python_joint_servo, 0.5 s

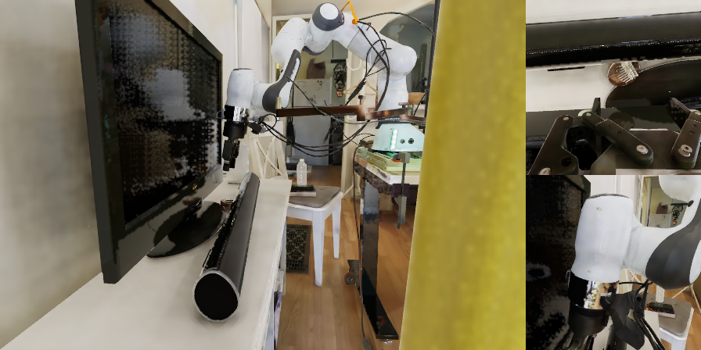R joints -6 52 29 -101 -49 150 55, 623 273 135, 15 7 -99, -1 100 7, 88. Camera 403 1216 319, 10 -97 -21, -99 -10 0
arm.servo_j([-0.100, 0.906, 0.511, -1.755, -0.856, 2.625, 0.958])
arm.gripper.move(0.088)

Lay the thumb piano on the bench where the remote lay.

arm.servo_j([-0.003, 1.063, 0.406, -1.625, -0.904, 2.704, 0.998])
